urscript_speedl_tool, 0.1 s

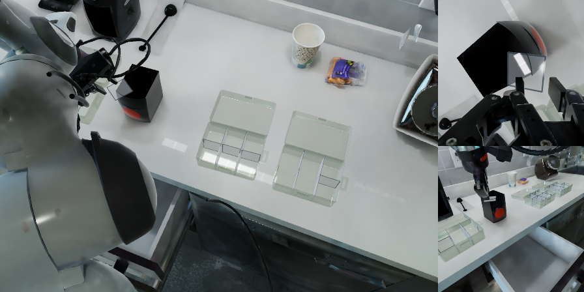R -276 808 579, 34 91 23, -75 41 -53, 30. Camera 962, 0 89 45, 100 0 0

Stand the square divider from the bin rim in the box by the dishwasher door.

speedl(in_tool([0.007, 0.052, -0.023, 1.19, 0.03, 0.01]), a=5)
rq_move(162)
